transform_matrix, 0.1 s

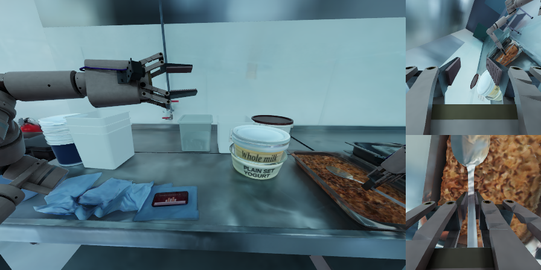R 471 -619 97, 34 3 -94, 11 -99 0, 12. L 378 32 466, 30 -95 4, -43 -18 -88, 50. Base. Head 0 19. Camera 44 1 452, 94 1 -33, 0 -100 -1
right matrix: 0.935 0.108 0.338 0.471 0.103 -0.994 0.034 -0.619 0.340 0.003 -0.941 0.097; gripper: 0.012
left matrix: -0.849 -0.432 0.305 0.378 -0.252 -0.176 -0.952 0.032 0.465 -0.885 0.041 0.466; gripper: 0.050
base: 0.000 0.000 0.000
head: 0.000 0.331

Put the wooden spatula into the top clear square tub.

right matrix: 0.936 0.108 0.336 0.470 0.102 -0.994 0.034 -0.619 0.337 0.003 -0.941 0.108; gripper: 0.000
left matrix: -0.849 -0.432 0.303 0.378 -0.250 -0.177 -0.952 0.032 0.465 -0.884 0.042 0.466
